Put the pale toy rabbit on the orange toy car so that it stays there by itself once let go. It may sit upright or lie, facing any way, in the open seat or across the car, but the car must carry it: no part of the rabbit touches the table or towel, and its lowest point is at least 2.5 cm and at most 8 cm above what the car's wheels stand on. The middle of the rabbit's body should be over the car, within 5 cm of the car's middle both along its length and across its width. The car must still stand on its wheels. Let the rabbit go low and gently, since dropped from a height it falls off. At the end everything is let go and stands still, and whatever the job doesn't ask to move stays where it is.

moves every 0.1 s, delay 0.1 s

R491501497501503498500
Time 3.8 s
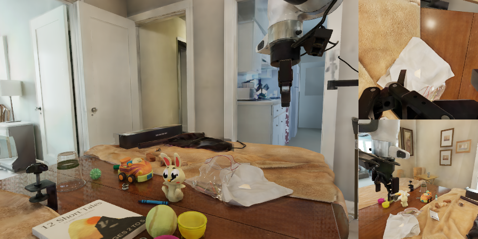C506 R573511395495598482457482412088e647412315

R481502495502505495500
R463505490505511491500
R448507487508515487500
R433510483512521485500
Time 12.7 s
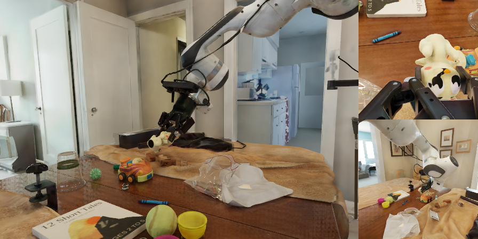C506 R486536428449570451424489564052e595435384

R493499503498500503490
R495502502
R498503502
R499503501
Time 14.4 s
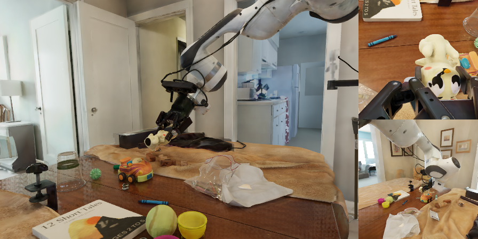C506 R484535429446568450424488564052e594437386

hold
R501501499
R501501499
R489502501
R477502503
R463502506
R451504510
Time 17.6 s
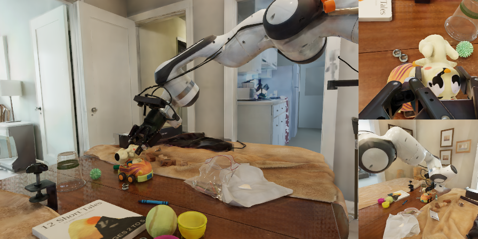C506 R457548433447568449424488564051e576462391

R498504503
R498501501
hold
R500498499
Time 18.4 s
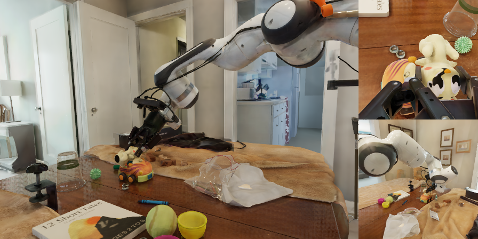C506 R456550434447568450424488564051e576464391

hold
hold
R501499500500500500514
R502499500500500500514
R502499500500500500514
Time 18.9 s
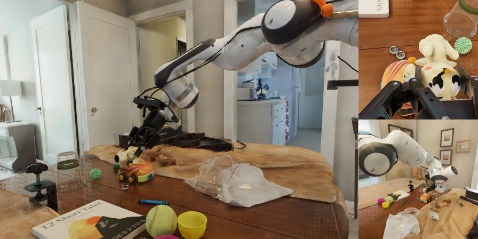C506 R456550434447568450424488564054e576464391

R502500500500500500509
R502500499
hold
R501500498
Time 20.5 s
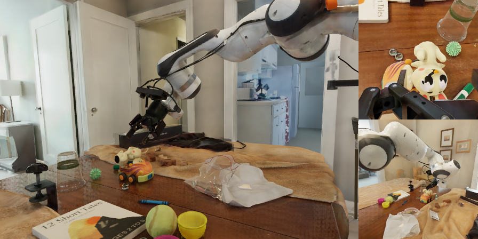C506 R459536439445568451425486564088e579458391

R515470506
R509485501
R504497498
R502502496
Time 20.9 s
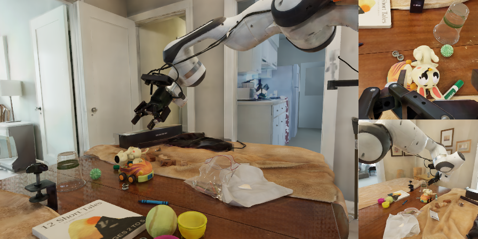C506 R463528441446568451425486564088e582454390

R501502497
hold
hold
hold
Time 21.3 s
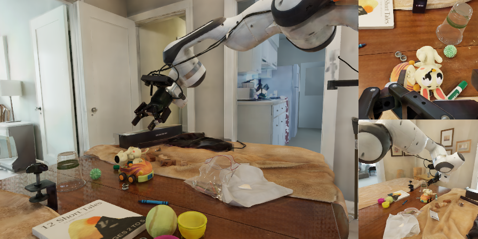C506 R463529440446568450424487564088e582454390

R499499502
R498498501
R497498501
R497497501
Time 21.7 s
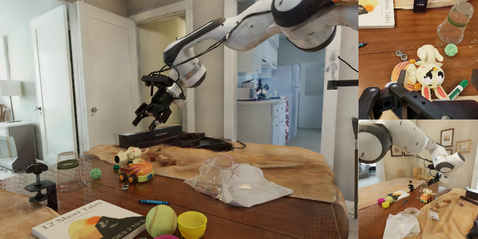C506 R464529440447568450424488564088e582454390

R498498501
hold
hold
hold
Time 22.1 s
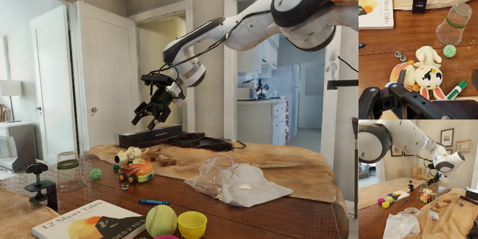C506 R463528440446568450424487564088e581454390

hold
hold
hold
hold
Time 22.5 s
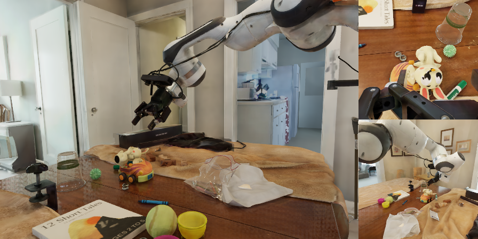C506 R463528440446568450424488564088e581454390

hold
hold
hold
hold
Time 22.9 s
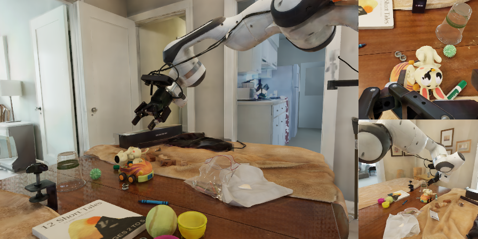C506 R463528440446568450424488564088e581454390

hold
hold
hold
hold
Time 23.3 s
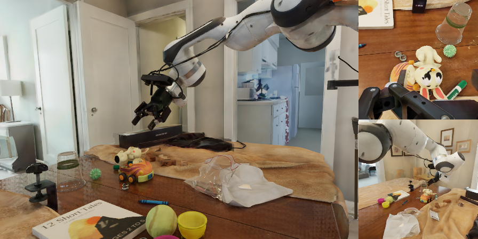C506 R463528440446568450424488564088e581454390

done
